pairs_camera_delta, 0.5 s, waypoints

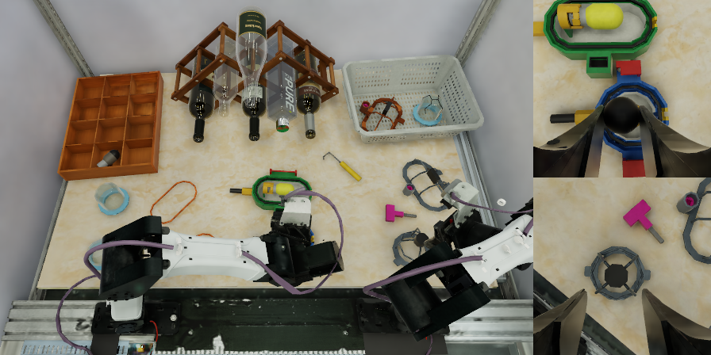R 367 123 843, -46 -19 87, 77 -58 28, 50. L 58 117 916, 8 -52 85, 100 5 -7, 32. Camera 957, -4 -48 -87

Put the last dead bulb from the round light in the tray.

R: position x=-22 y=-29 z=+37 rotation rx=-0.5 ry=+0.5 rz=+0.0 grip=-6 | L: position x=+2 y=-13 z=-14 rotation rx=-1.2 ry=-0.9 rz=-2.4 grip=-32
